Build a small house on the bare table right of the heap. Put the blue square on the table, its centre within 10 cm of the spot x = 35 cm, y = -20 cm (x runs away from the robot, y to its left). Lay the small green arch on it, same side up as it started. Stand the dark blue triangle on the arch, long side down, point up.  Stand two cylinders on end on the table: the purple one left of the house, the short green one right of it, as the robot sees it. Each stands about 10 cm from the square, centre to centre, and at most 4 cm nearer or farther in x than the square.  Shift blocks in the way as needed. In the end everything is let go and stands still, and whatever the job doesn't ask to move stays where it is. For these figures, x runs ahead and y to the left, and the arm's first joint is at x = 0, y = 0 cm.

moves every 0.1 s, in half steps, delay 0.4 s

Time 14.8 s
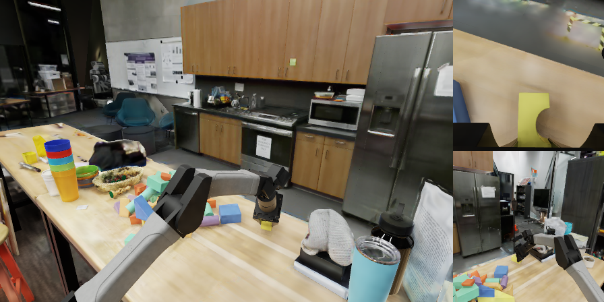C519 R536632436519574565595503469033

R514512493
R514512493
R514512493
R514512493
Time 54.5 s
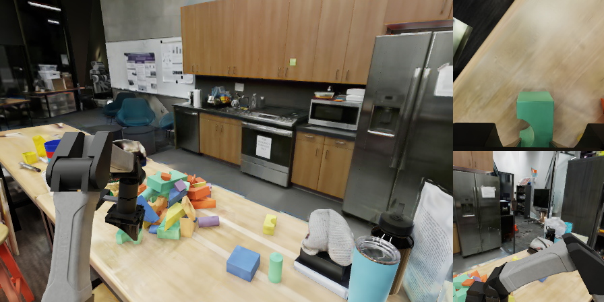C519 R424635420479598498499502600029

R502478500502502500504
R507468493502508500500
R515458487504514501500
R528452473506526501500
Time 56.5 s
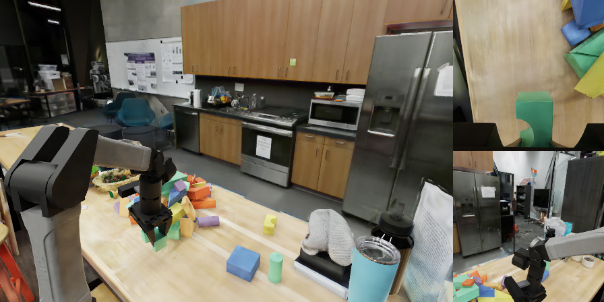C519 R452620395486598516571499570028

R582496486500552500500
R580502486498552500500
R580504486498554502500
R579504492498554502500
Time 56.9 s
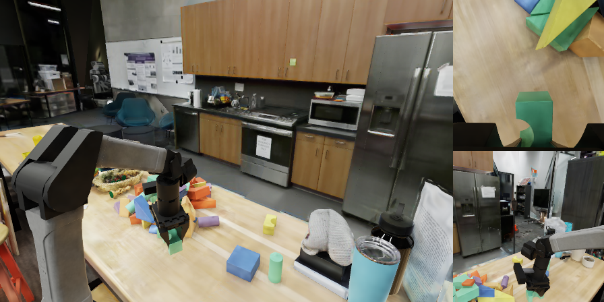C519 R465619391491598520588498547028

R581504494498554502500
R579506494497554504500
R577506493497554504500
R577508491497556505500
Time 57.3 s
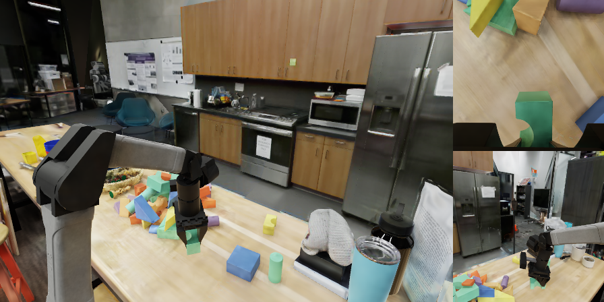C519 R478618389497597522598498522028

R575508491497556505500
R573510492497554505500
R565512491497550505500
R543512490497536504500
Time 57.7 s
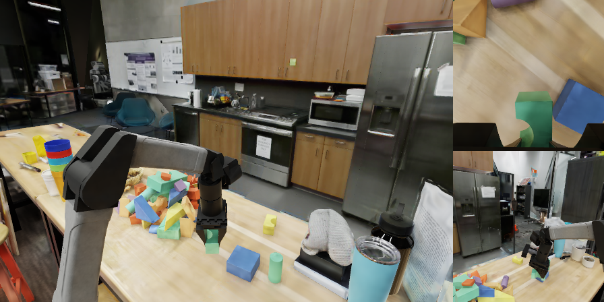C519 R492618389502597523600499495028

R531520490497530504500
R524526491497524504500
R527528495497522504500
R526530495497518504500
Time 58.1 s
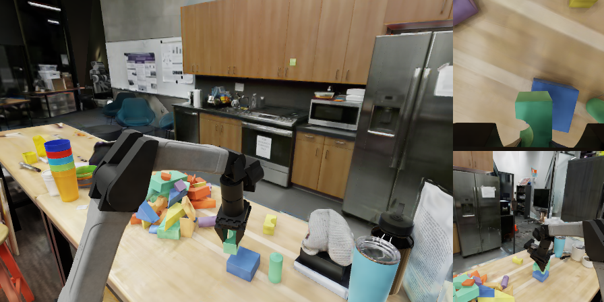C519 R504618390507597522595500470028

R523528497498514500500
R519526498498510500500
R518526500500508498500
R516530499500506498500
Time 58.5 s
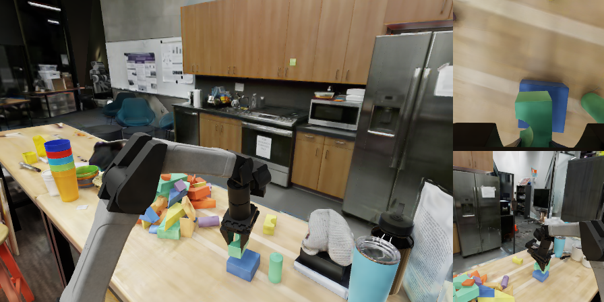C519 R507620389507598520591501460028

R515532497
R511532496
R507530493
R506526493
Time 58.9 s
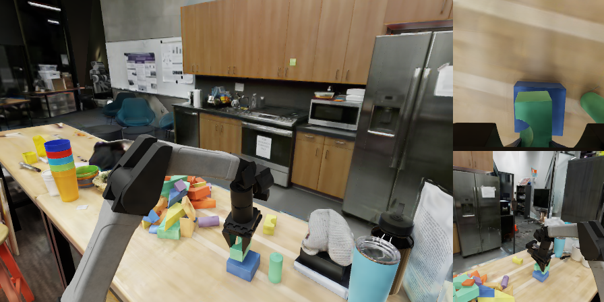C519 R508622389508598520590502456028

R506524491
R504524491
R504524491
R504522491
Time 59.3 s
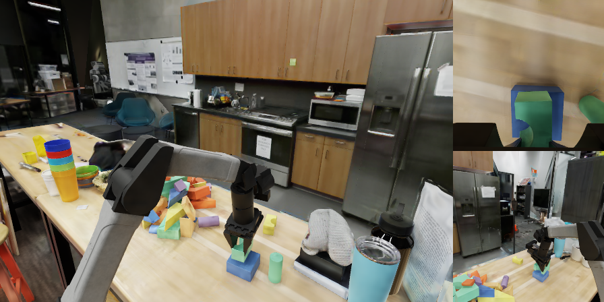C519 R509623389509597521590501456028

R503514495
R502506498
hold
hold
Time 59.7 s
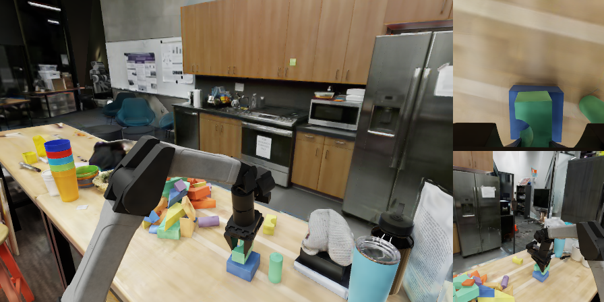C519 R509625389509598520589501455028

R502498500500500500540
R500498500500500500540
R498490500500500500530
R498480500500500500509
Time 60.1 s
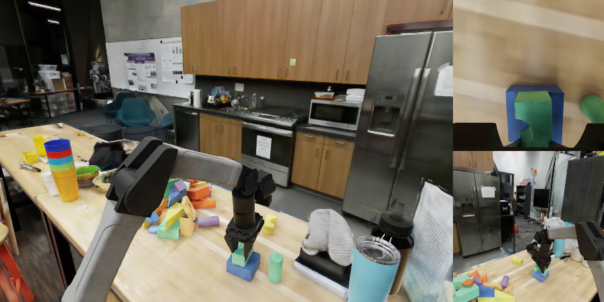C519 R509626388508598519589501455028

R492462498500496500500
R488442500502492500500
R475418501502480498500
R467396503505470497500
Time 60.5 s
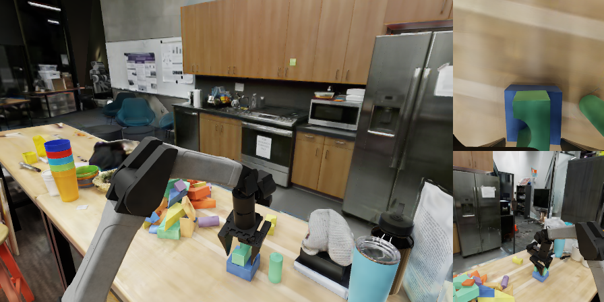C519 R510626388509598519589501454070

R451380502505458495500
R440370506507450493500
R424374513509442494500
R415386517509438496500
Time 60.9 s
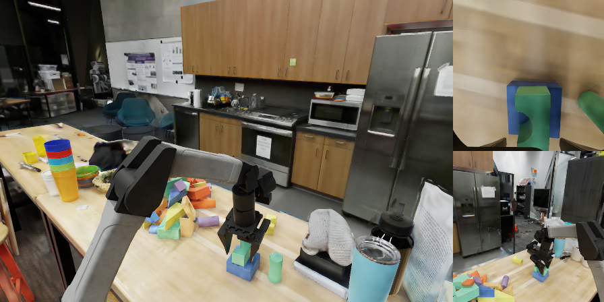C519 R509623387507598518590501456068

R408406522508440500500
R403422527508442502500
R418438524507454504500
R417448528509458504500
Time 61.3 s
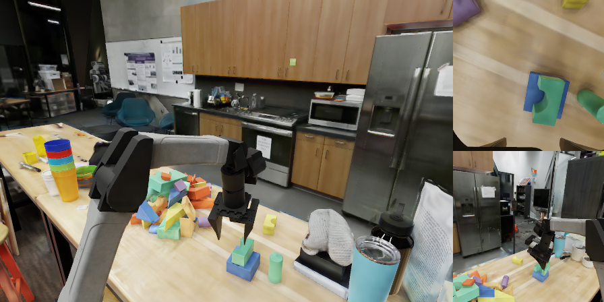C519 R502609388506598521597499476068

R414452530509460504500
R409454535511460504500
R400454539511458504500
R399458537511458506500
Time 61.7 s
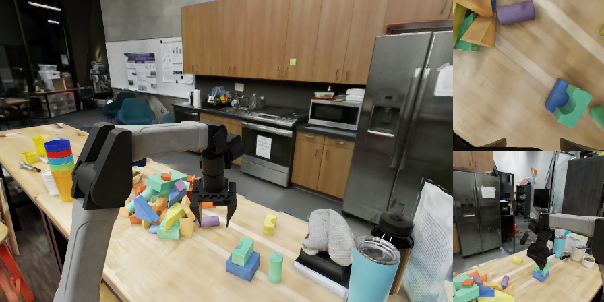C519 R490602392500597522600500501068

R401462533511460506500
R403462534511460506500
R403462535511460506500
R405462536511460506500
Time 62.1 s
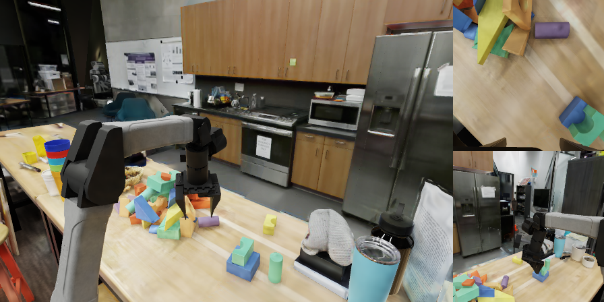C519 R478599399494597524598501519068

R408466543513460507500
R412470550513460505500
R418480553511462504500
R423492558509462506500
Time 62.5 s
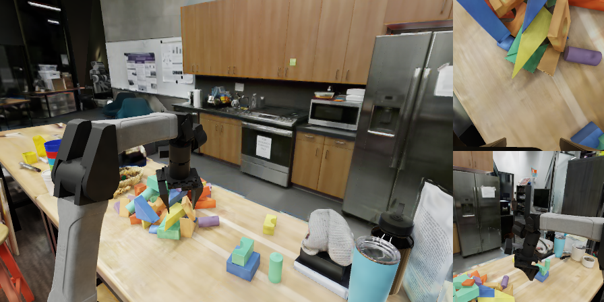C519 R465598405487596524593504537068

R426504563507462506500
R430510565507460504500
R447500549509470504500
R447498552512470502500
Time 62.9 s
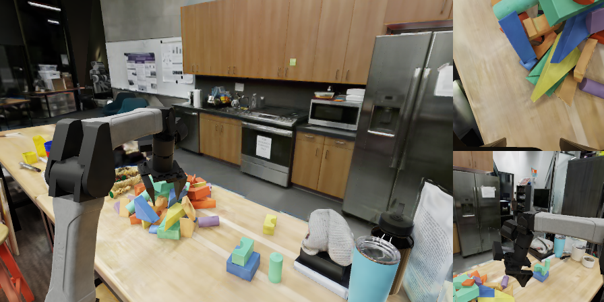C519 R452596413481595525584502554068

R445496558514468503500
R438502573514462503500
R445502558512468502500
R445502550509470504500
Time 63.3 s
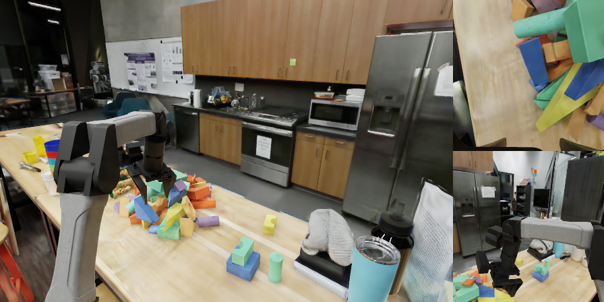C519 R443600421476595522574503567068

R453498541507472504500
R452494545509474504500
R454496536507474504500
R457496520503478505500
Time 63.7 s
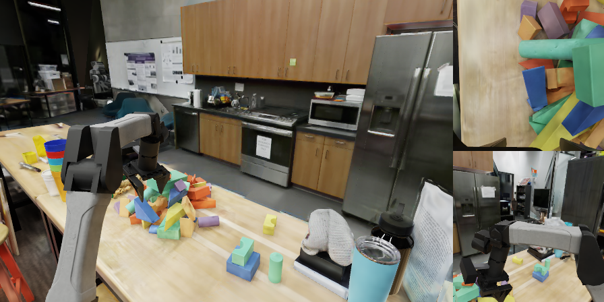C519 R436603430473594522565501576068

R464494515503480505500
R469492512501484504500
R469492510502484502500
R468492508501484504500
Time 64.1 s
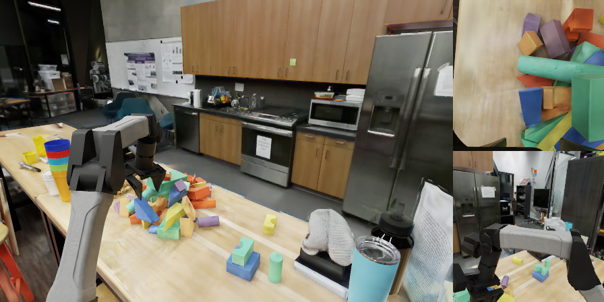C519 R431605437472593522557498582068

R468494506501484504500
R468494506501486504500
R470492506501486504500
R473490503499488504500
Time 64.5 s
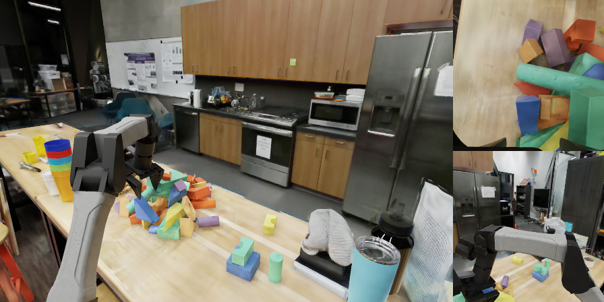C519 R429606440471593522553496585068

R476488499499490504500
R479488494499490504500
R481490492499492504500
R481490492499492504500
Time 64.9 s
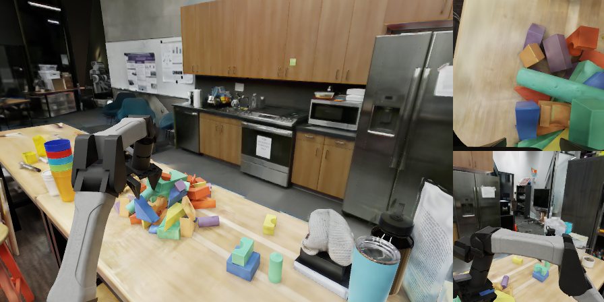C519 R427606442470593522550496587068

R481490492499492504500
R483490494499492504500
R486490497
R494492499
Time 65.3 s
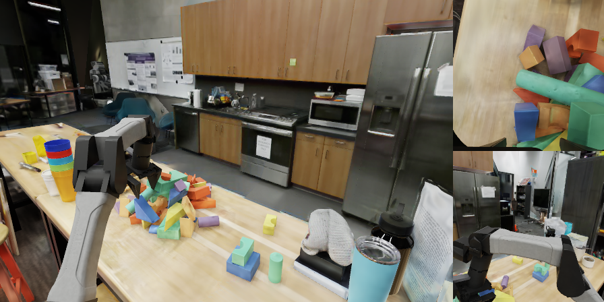C519 R427606443470593521549496587068

hold
hold
hold
hold
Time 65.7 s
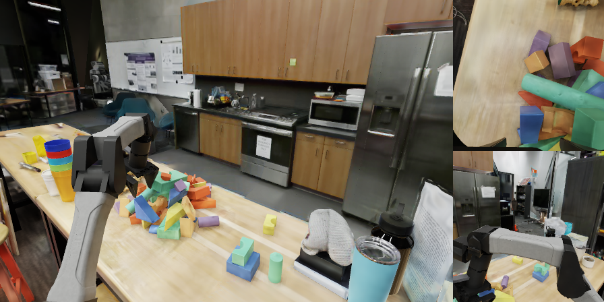C519 R424605442467592520546497589068

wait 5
R495518505498502500494
R486532507496502499494
R484546511494502499489
R482550511494502499489
R484546511496502499489
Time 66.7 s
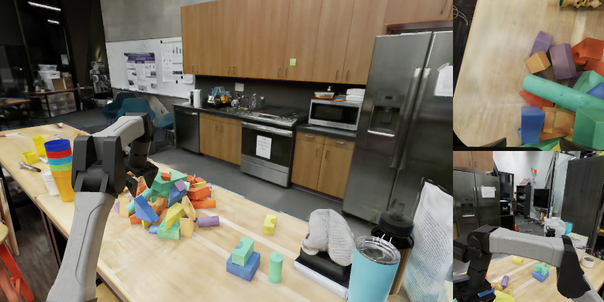C519 R424605442467592520545497589067

R490534510
R494526511500502498500
R494522511
R494524509
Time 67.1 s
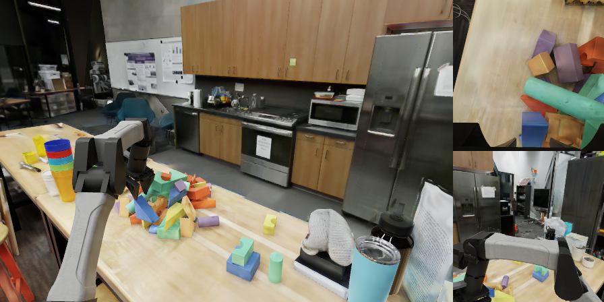C519 R422610442466593516545501589045

R494526507498502498500
R494526507
R496520507
R497512505
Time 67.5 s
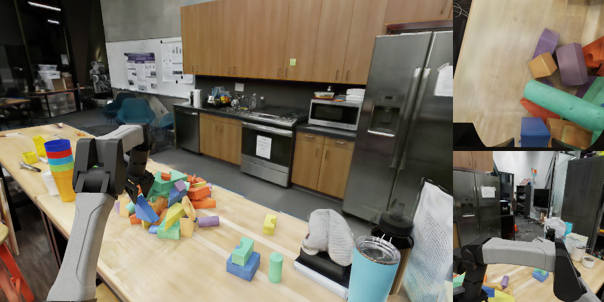C519 R421614443466593516545501589047

R499508504
R499506504
R500506502
R499504504
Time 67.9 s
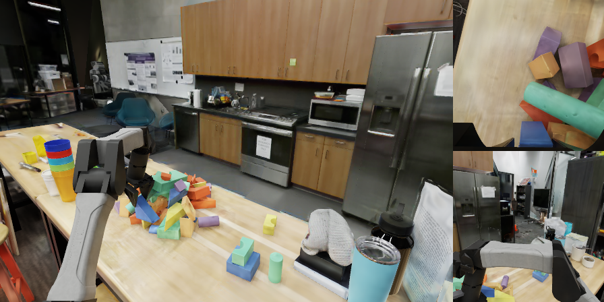C519 R421617443466593515545502590047

R500504502
hold
hold
hold
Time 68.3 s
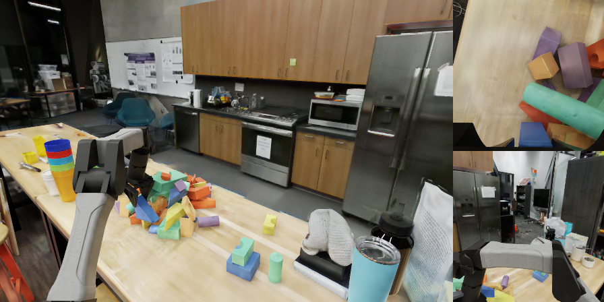C519 R421617443467593515545502589047

hold
hold
R500498500500500500494
R500498500500500500494
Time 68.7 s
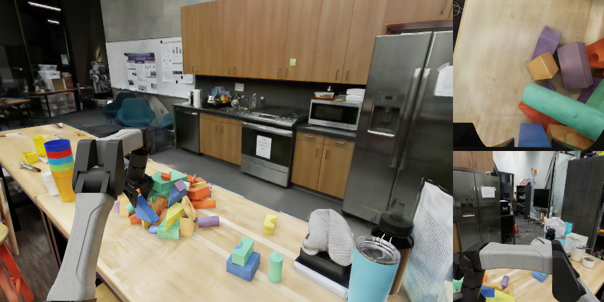C519 R420618444467593515546501589047

R500500500500500500489
R500498500500500500489
R500498500500500500489
R500500500500500500489
R500500500500500500494
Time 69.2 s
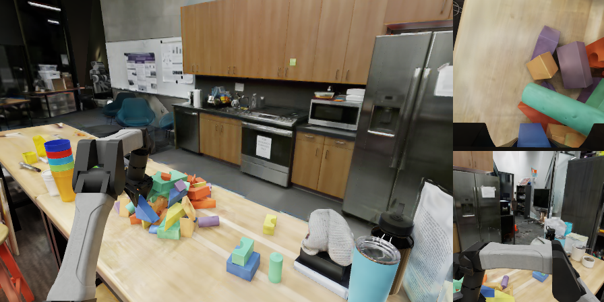C519 R421618444468593515546501589038

R500498500500500500494
R500492498500500500494
R500486498500500500504
R497472485503500496500
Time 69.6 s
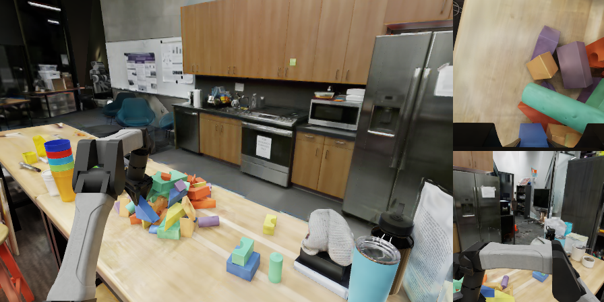C519 R421618444468593515546501589029

R495458474505500495500
R490442447511500488500
R485422423515500485500
R487420412517500487500
R492428419520502492500
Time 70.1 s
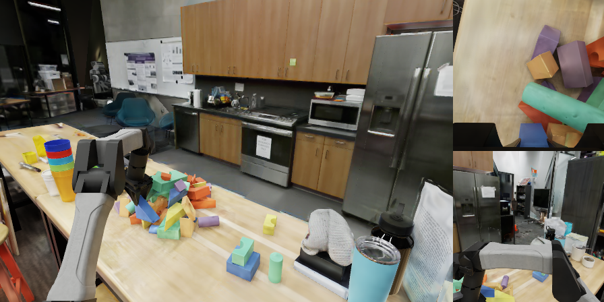C519 R421618443468594515546501589029

R502446447521504496500
R512468449515504507500
R519482447509504518500
R529500438502500529500
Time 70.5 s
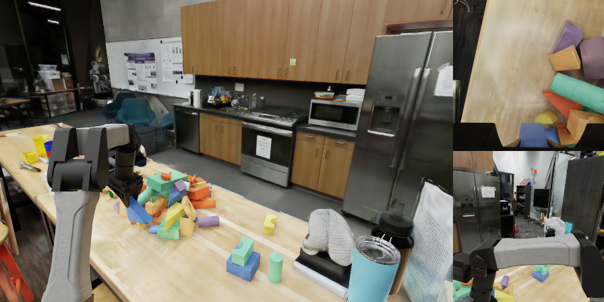C519 R418611429474595516544497590029

R539506439499494535500
R541512449502482529500
R534518452503470523500
R530524455506458511500
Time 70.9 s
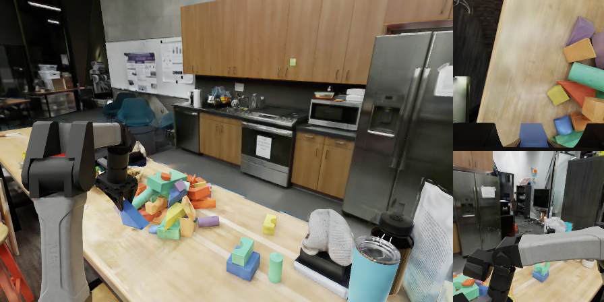C519 R419608418472594518546496589029

R527524458507452504500
R520512471510460500500
R516512481510468500500
R513510486511474498500
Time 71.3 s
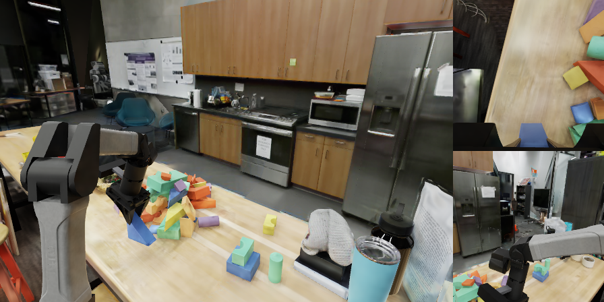C519 R428614409461591513542506590029

R513514488511480498500
R513506495511484498500
R512502502513490498500
R513500509513494498500
